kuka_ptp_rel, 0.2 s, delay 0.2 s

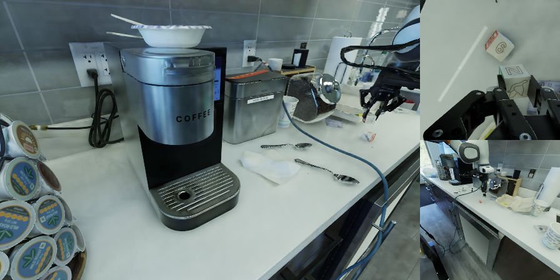R joints -16 21 -9 -108 5 136 28, 606 -272 86, 11 -6 -99, 82 57 6, 31. Camera 347 617 367, 73 -48 -49, -55 -84 1

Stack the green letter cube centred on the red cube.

PTP_REL {A1 0.17, A2 -0.69, A3 0.10, A4 -1.13, A5 -0.34, A6 0.65, A7 -0.29}
GRIP(0.1)
